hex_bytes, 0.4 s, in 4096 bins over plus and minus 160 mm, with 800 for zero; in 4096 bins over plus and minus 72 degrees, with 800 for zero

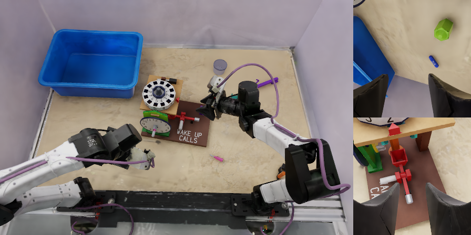R 102 807 486, -85 31 43, 45 -2 89, 36. L -200 801 332, 5 89 46, -29 46 -84, 56. Camera 963, 1 88 47, 100 -2 0

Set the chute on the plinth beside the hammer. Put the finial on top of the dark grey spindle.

823B566B57155C68029907B986086D8668A53D65F8
